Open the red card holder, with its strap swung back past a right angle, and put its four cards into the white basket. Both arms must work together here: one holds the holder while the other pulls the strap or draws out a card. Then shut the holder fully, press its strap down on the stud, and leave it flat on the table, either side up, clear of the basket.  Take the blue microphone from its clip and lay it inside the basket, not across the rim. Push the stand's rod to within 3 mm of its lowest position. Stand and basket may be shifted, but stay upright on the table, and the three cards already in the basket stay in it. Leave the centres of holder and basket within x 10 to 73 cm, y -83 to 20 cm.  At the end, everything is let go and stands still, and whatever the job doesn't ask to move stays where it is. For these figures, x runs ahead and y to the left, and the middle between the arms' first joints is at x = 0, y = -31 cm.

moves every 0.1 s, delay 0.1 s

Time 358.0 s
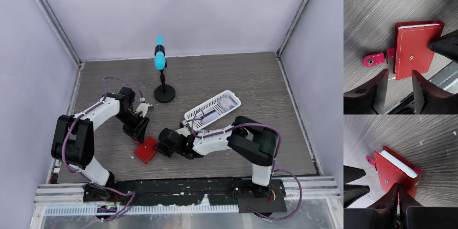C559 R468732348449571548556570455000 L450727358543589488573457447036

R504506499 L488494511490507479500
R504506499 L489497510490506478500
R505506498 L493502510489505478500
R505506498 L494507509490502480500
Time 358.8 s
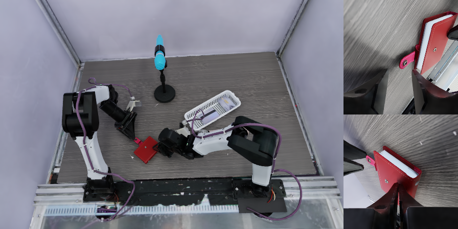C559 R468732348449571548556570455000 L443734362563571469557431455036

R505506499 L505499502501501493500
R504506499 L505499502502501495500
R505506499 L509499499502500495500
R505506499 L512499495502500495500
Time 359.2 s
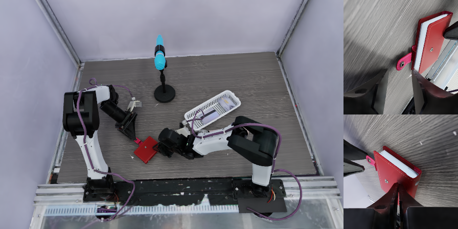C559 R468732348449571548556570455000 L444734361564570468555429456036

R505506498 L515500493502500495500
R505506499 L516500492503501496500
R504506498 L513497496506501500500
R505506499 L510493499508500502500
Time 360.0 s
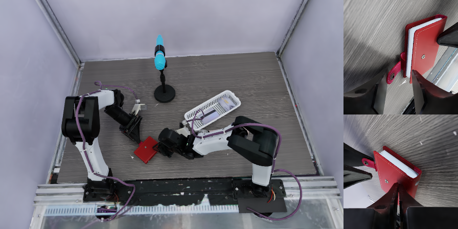C559 R468732348449571548556570455000 L449732357559577474558438448036

R505506499 L510481494516498516500
R505506499 L511486492515496517500
R505506499 L511490491513496516500
R505506498 L511493492512495514500
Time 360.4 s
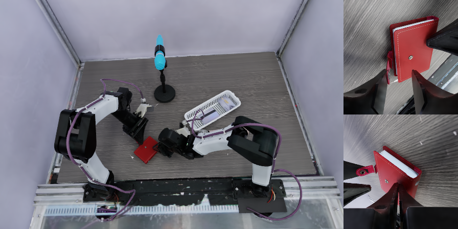C559 R468732348449571548556570455000 L454728354545588486565457438036

R505506498 L511495492510495512500
R505506499 L510496492508494510500
R505506498 L507496495506495507500
R505506499 L506497496504495503500
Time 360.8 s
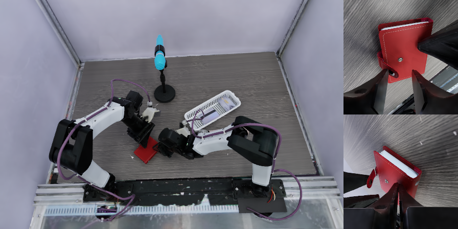C559 R468732348449571548556570455000 L457727351533594494570471435036

R505506499 L508497495502496500500
R505506498 L509498493501497499500
R504506498 L510498492
R504506499 L511499491499498497500
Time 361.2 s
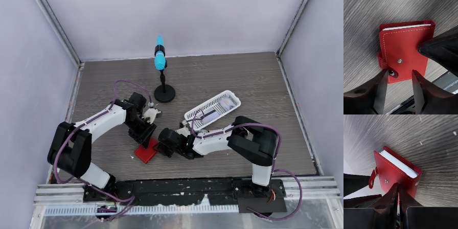C559 R468732348449571548556570455000 L457728350530595498573476436037

R504506499 L512500490498499496500
R504505499 L512500490498499495500
R504505499 L511499491498499495500
R504505498 L510498492498499495500
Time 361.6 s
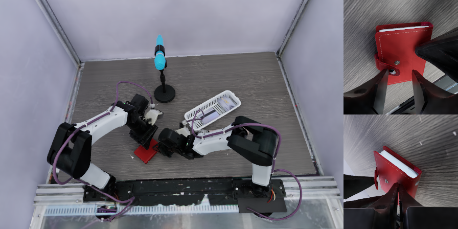C559 R468732348449571548556570455000 L459729349530596499573476436037

R504505499 L508496494498499496500
R504505499 L507495496499499496500
R504505499 L506494498499500496500
R504505499 L506494498499500496500
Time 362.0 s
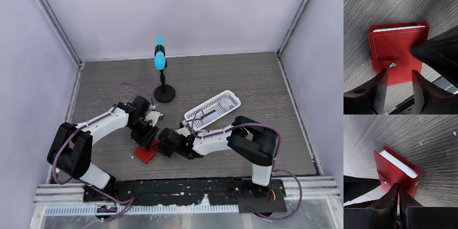C559 R468732348449571548556570455000 L460729348530595497573475437037

R504505499 L505494499500500496500
R504505498 L504495500
R504505499 L502496500
R504505499 L501498501
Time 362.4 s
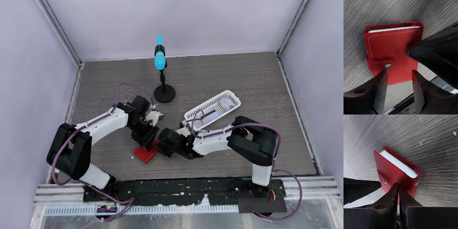C559 R468732348449571548556570455000 L461728347533594497572472437037

R504505499
R504505499
R504505499
R504505498 L497502503500500501486
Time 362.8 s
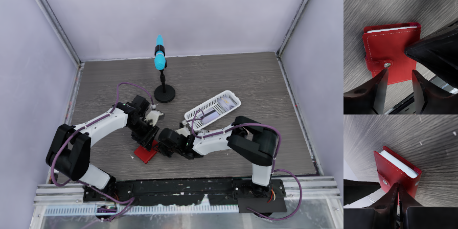C559 R468732348449571548556570455000 L461728347534594497572472437037

R504506499 L495503504500500501486
R504505499 L493505506500500501478
R504505499 L492507507500500501487
R504505499 L492511507500501501489
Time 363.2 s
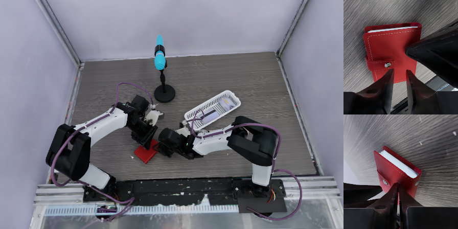C559 R468732348449571548556570455000 L460728348534594497573472438012

R504505499 L493514506
R504505498 L495514504
R504505499 L495515503
R504506499 L495514502501502501500
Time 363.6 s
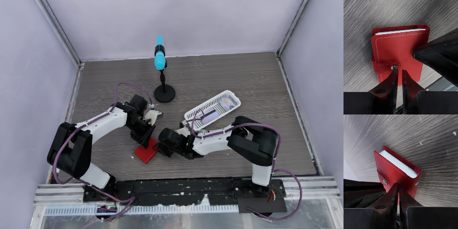C559 R468732348449571548556570455000 L459730349534594498573472438008

R504505499 L495515503
R504505499 L496513502
R504505499 L496513502
R504505499 L495514503
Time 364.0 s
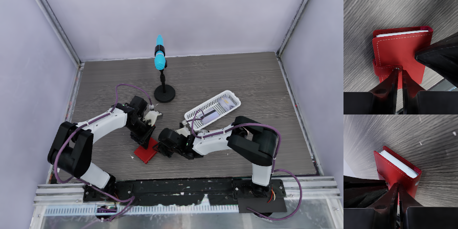C559 R468732348449571548556570455000 L459731349534594498573472438008

R504505499 L495514503
R504505499 L495514503
R504505499 L496514503501502503500
R504505499 L496514502501502503500
R504505498 L495514503501502503500
R504505499 L495514503501501503500
R504505499 L495513503501501503500
R504505499 L495514503501502503500
R505504498 L495507503501501503500
R505503498 L495499503501501503500
R507497498499499498500 L496491503502501503500
R508491498 L496482504502501502500
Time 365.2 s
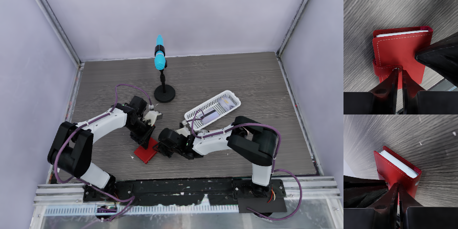C559 R468732348449571548556570455000 L459731349534594498573472438008

R511481498498497499500 L496475512509499499513
R514471499499496499500 L496470520515497496513
R517461505502494497500 L495470532525494492525
R515451511506492496500 L494472541531491490516
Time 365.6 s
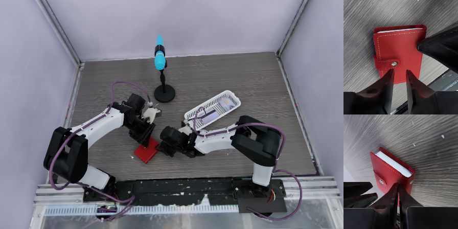C559 R473731348453576545562564455000 L459723352539592507573474436024

R511440520511490495500 L494477548535489488526
R505428528516487496500 L494479551536488487516
R501423531518486497500 L498482556535488488518
R502426530519486497500 L502482561534488488508
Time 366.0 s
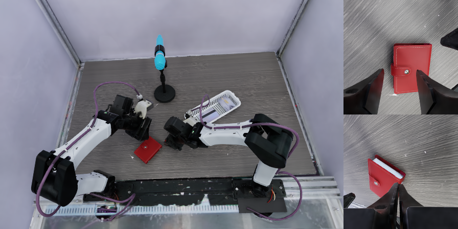C559 R481724354461580545575557465000 L458717361548579538576484437052

R503433527518487497500 L507485563532490489508
R503436525518488497500 L508486564530490489500
R503436526518489498500 L509487565529490490500
R502434527519490499500 L509488565527489490500
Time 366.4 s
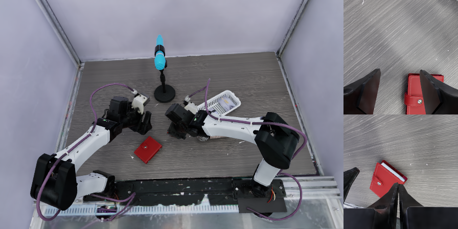C559 R485716359465581547585548480000 L461717374553563557578490438059

R500433528519491500514 L509488564527489491500
R499433528520492501506 L509486563527489490500
R497431528520492500508 L509485561527489490500
R495430528521491500500 L509483560527490490500
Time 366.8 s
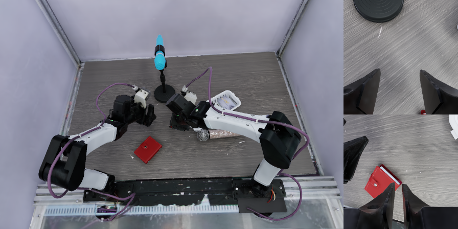C559 R488709364468580550591541493005 L464719388553548570581494442059

R491427529522490498514 L510484560527490490500
R488427529523490496513 L511484560527490490500
R483425531525488492530 L513489557524491491500
R479426531527486488521 L515489555522492492500
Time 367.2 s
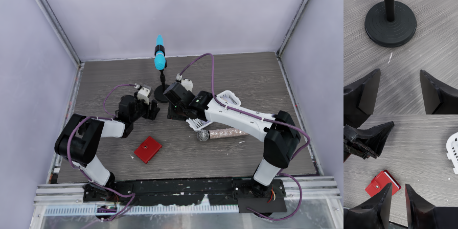C559 R487695371468575558594533510024 L467725400551536578584497446059

R476424530528484486535 L515487550519494493500
R477423529529484484521 L513490544516494494500
R478424524528484485532 L508487532513495496500
R481427522527486486517 L504485523511495497500
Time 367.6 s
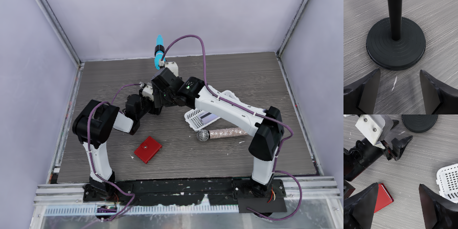C559 R481681380471568567595510531063 L471729411551528581585498447059

R488442515520491492512 L501482516510496497500
R494455508515495498500 L500481514509496497500
R497465503510498503500 L500484513508496498500
R496466501509500506500 L499486512507496498500
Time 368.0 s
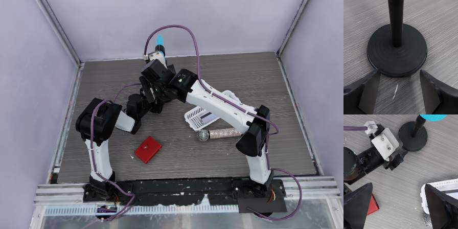C559 R480676384474565571591493540075 L472728412551525583585499448059

R493465502508500509500 L499488511506496498500
R491464502508501511500 L499493507504497499500
R491466502508501511500 L500497503
R492470501507501510500
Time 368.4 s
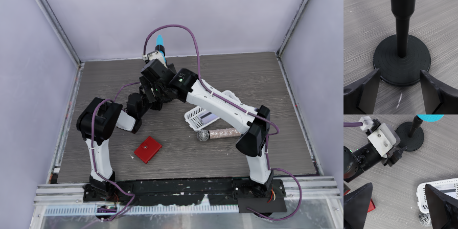C559 R479674384473563573591492540075 L472725415548519585587501451059

R494476501505501509500
R498480501504501507500
R500483501503501506500
R501489500501501504500
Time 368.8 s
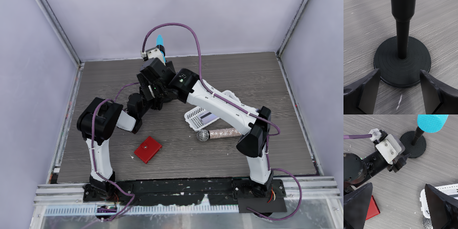C559 R478668384470558576592496540075 L472724415548519586587501451059

R501497500
R500504500
R500508500
R500508499
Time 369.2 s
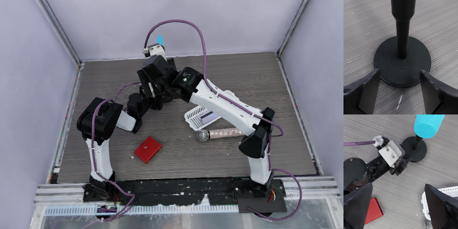C559 R478666384468556577592498539075 L472724415548519586587501451059

R500508499
R500508499498499498500
R500508499498499498500
R500508499499499498500
R499508499499499498500
R499508499499499498500
R500505500
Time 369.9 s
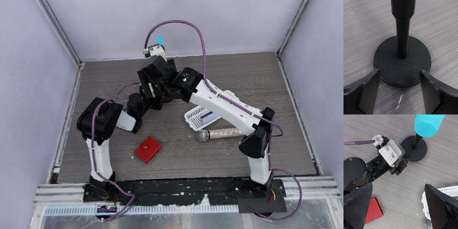C559 R478666384469556576592498539075 L472725415548519586587501451059

R499504500
R499503500
R499502499
hold
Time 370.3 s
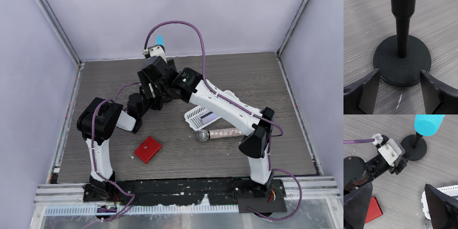C559 R478667384469557576592498539075 L472725415548520586587501451059

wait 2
R499498501
R499498501
R499498501 L503500507
R499498501 L507500513
R499498501 L511500519
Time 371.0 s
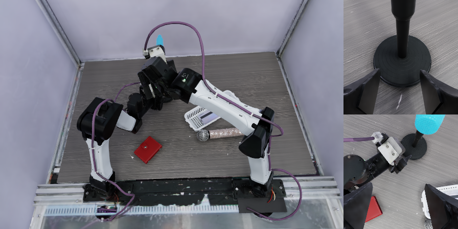C559 R478668384469558576592498539075 L472724416548519586587501451059

R499498500 L512501518
R499498501 L511503514
R499498501 L509504511
L507504509
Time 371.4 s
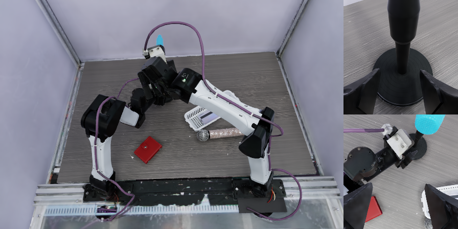C559 R478668384469558576592497540075 L476724422549518585587501450059

L505503508
L505502508
L505502508
L504502506
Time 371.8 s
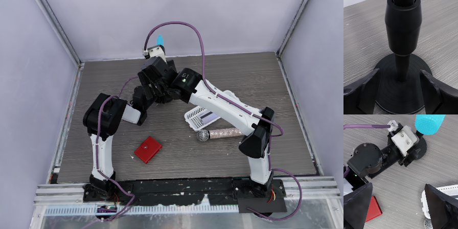C559 R478668384469557576592497540075 L477724425549519585587501450059

L504503504499500500492
L504503503499500500492
L503502502499500500472
L502501501500500500477
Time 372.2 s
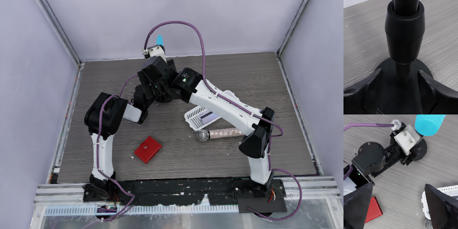C559 R478667384469557576592498540075 L478725426549519585587501450046

L502501500500500500484
hold
hold
hold
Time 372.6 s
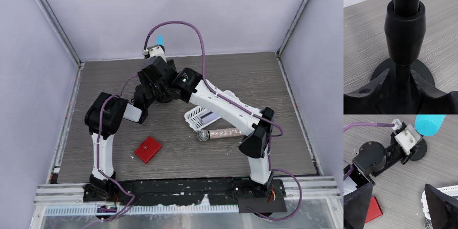C559 R478667384469557576592498540075 L478725426549520585587500450030

hold
L500499501500500500479
L500499501500499500479
L500499501500499500485
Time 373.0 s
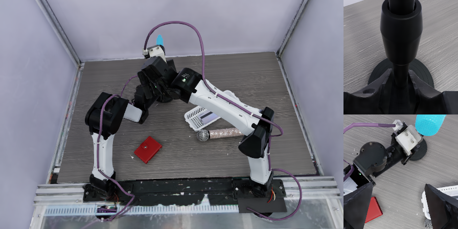C559 R478667384469557576592498540075 L479725426549520585587500450016

L499499501500499500493
L499499501500500500493
L499499500500500500493
L499499500500500500484
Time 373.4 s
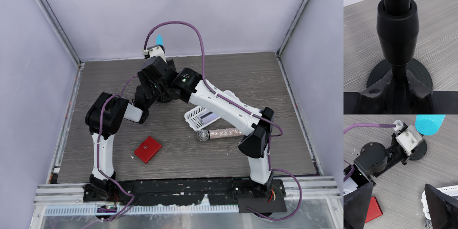C559 R478667384469557576592498540075 L479725426549520585587500450016

hold
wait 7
L500494500
L500489500
L500483500
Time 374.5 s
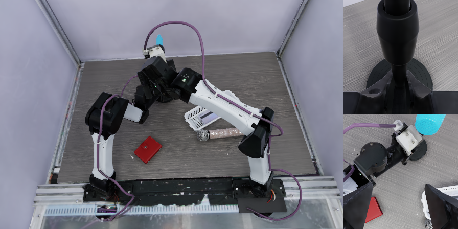C559 R478667384469557576592498540075 L479725426549520585587501450016

L500477500
L500473499
L500469500
L499469497504498499490
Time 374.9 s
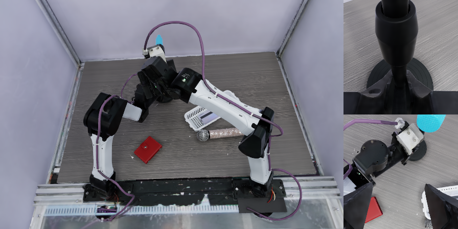C559 R478667384469557576592498540075 L478725425548525584587500450016

L497468495506496498490
L492469486507490498490
L487469478508485497490
L484470470509481497490
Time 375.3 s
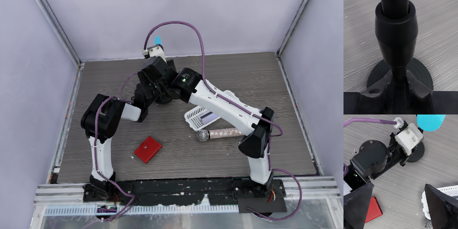C559 R478667384469557576592498540075 L476725421542528586590501456016

L482469469509479497490
L481469472510479496490
L480469476511479496490
L484468487511483496490
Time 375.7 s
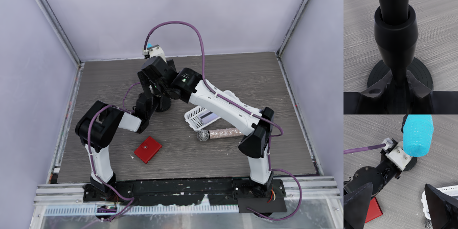C559 R478667384469557576592498540075 L472725409528530591595503470016

L487469494512487495490
L489469499512489495490
L491474501512492495490
L493479502511493496490
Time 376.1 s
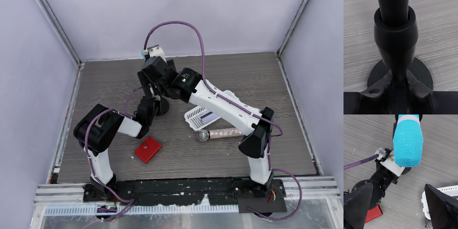C559 R478667384469557576592498540075 L470725406520530593598503479016

L495483503511495496490
L496486504511496496490
L497488505511497496490
L497491504510497497490
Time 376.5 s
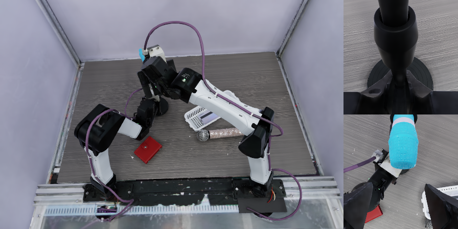C559 R478667384469557576592498540075 L469725406518527595598503481016

L498493503508497497490
L497494502507498498490
L497496501507498499490
L497499501506498499490
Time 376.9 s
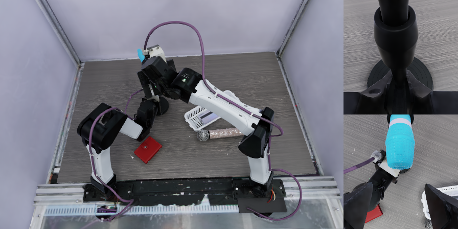C559 R478667384469557576592498540075 L469725407517524595598501482016

L498498500506499499490
L498498499505499500490
L498499498504499500490
L498499498504499500490
